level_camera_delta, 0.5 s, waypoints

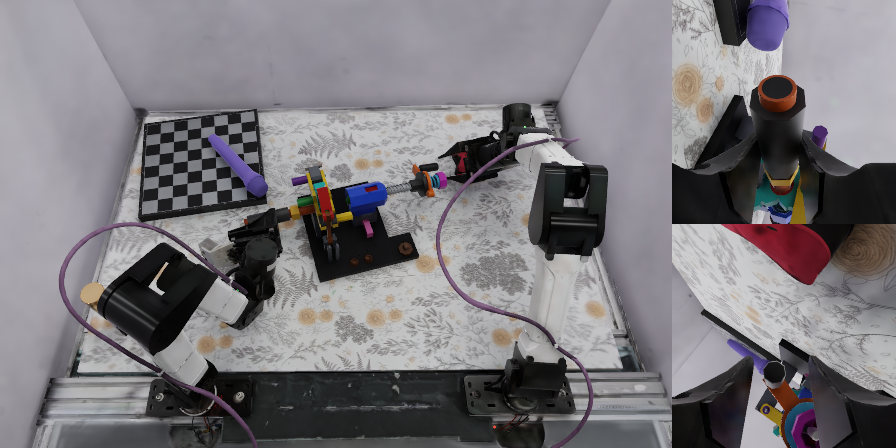R 249 897 695, -50 77 40, 20 55 -81, 45. L -161 866 535, -19 25 95, -6 -97 24, 30. Camera 963, -2 86 51, 100 2 0

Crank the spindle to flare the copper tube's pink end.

R500487501503500499501 L500500500500500500487
